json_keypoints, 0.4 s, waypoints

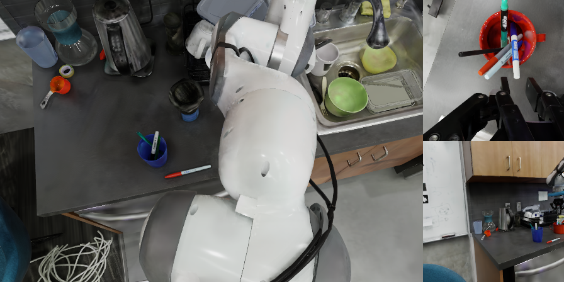R 490 -231 168, -9 8 -99, 91 41 -5, 27. Camera 99 -11 932, 36 -8 -93, -20 -98 1
{"arm": {"points": [501.1, -240.3, 287.3, 469.0, -240.2, 169.3, 512.0, -221.0, 167.1]}}

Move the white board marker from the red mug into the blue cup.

{"arm": {"points": [510.3, -242.6, 230.8, 477.6, -237.6, 113.1, 520.8, -219.8, 111.2]}}
